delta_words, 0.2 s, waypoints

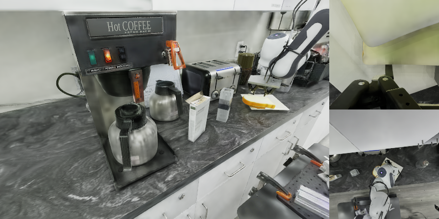R 533 397 837, 17 95 26, -82 -2 57, 50. Camera 426, -1 49 87, 100 3 0

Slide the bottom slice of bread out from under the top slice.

R left 21 down 3 near 22 ccw 13 tipright 1 close 1
